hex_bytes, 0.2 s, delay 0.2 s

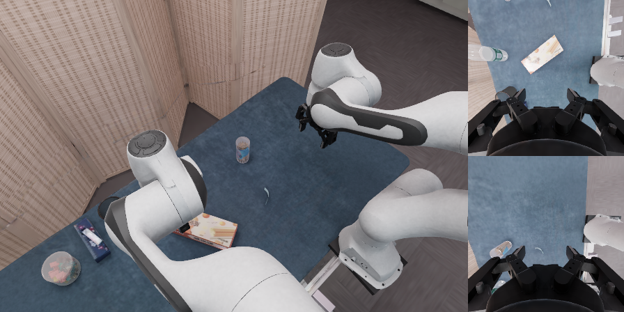R 252 791 602, 4 100 -4, 61 -5 -79, 85. L -162 765 326, -2 100 1, 58 2 -81, 85. Camera 1091, 0 83 56, 100 0 0

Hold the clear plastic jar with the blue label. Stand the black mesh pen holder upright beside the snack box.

7F579A82876A7419A2002800800800800800800000
